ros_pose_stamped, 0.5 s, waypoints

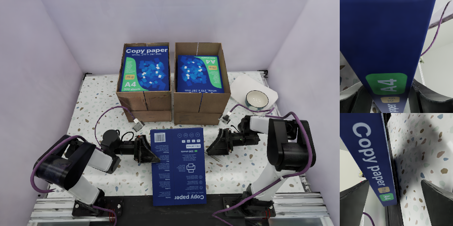R 205 -154 105, -2 99 -14, 47 -12 -87, 86. L 171 60 120, -1 -100 -3, -52 -2 85, 48. Camera -80 -1 851, 54 1 -84, 0 -100 -2
right_pose: {position: {x: 0.2055, y: -0.1536, z: 0.1049}, orientation: {x: -0.732, y: -0.190, z: -0.154, w: 0.636}}
right_gripper: {position: 0.0862}
left_pose: {position: {x: 0.1711, y: 0.0601, z: 0.1200}, orientation: {x: 0.689, y: -0.198, z: 0.186, w: 0.672}}
left_gripper: {position: 0.0482}

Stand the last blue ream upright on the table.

right_pose: {position: {x: 0.2048, y: -0.1507, z: 0.1312}, orientation: {x: -0.698, y: -0.213, z: -0.215, w: 0.649}}
right_gripper: {position: 0.0870}
left_pose: {position: {x: 0.1755, y: 0.0593, z: 0.1280}, orientation: {x: 0.675, y: -0.217, z: 0.222, w: 0.669}}
left_gripper: {position: 0.0056}
